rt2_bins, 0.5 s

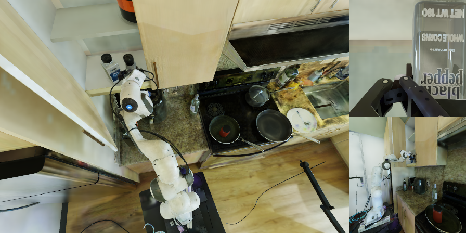R 755 49 737, 92 -13 -37, 14 99 1, 55. Camera 54 12 1446, 42 -13 -90, -31 -95 0

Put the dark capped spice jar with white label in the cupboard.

0 129 128 120 128 128 128 213
